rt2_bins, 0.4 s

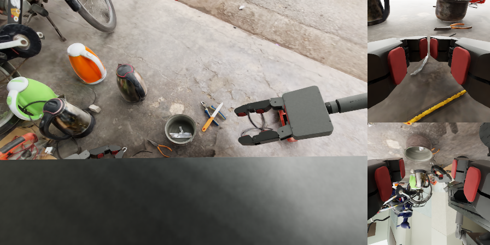R 423 -244 252, 0 85 -53, -100 1 1, 106. L 377 322 37, 57 -73 -37, -79 -61 -4, 12. Base. Camera 139 1 927, 41 -1 -91, -1 -100 0

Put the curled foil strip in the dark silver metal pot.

0 128 128 128 128 128 128 0 126 133 127 128 129 129 155 128 128 128
